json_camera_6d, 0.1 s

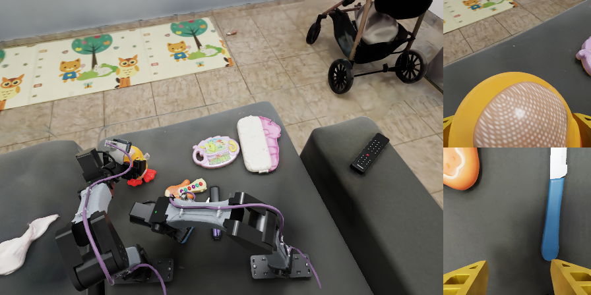R -155 271 853, -1 38 93, 85 49 -19, 47. L -328 36 907, 26 -39 88, 95 26 -17, 83. Camera 935, 1 -54 -84
{"right": {"position": [-0.155, 0.271, 0.853], "rotation": [0.524, -0.787, 0.326, 0.852, 0.489, -0.187], "gripper": 0.047}, "left": {"position": [-0.328, 0.036, 0.907], "rotation": [0.160, -0.884, -0.440, 0.952, 0.257, -0.170], "gripper": 0.083}}

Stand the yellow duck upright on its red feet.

{"right": {"position": [-0.123, 0.275, 0.853], "rotation": [0.528, -0.805, 0.269, 0.841, 0.452, -0.298], "gripper": 0.046}, "left": {"position": [-0.328, 0.036, 0.907], "rotation": [0.160, -0.884, -0.440, 0.952, 0.257, -0.170], "gripper": 0.042}}
